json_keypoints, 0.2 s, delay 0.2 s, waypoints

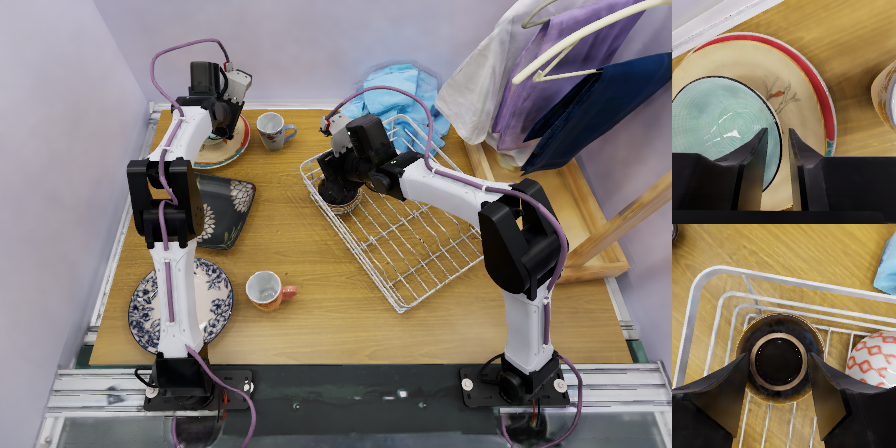R 441 33 98, 57 53 -63, 68 -73 0, 53. L 621 315 65, 67 -5 -74, -32 -92 -23, 19. Camera -111 42 853, 49 -1 -87, -1 -100 0
{"right": {"points": [373.2, -31.2, 173.4, 416.0, 59.3, 97.7, 466.3, 5.7, 97.7]}, "left": {"points": [540.9, 320.0, 153.7, 615.0, 296.5, 60.3, 627.7, 332.5, 69.5]}}

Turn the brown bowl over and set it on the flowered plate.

{"right": {"points": [373.2, -31.2, 201.6, 430.3, 44.4, 126.1, 453.2, 19.8, 126.2]}, "left": {"points": [532.5, 317.2, 184.3, 607.5, 293.1, 91.6, 620.0, 329.5, 100.7]}}
